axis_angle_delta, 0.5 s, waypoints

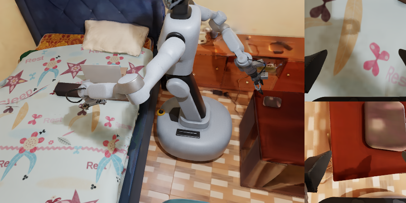R -592 -106 251, -59 6 -80, 10 100 1, 97. L 468 331 378, 22 -38 -90, -86 -51 0, 98. Camera -147 1185 1489, 18 -64 -75, -98 -21 -6

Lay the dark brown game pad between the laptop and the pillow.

right position: -3.8 1.8 -1.2; rotation: -0.13 -0.59 0.80 4.6; gripper: 9.8
left position: 0.0 0.0 0.0
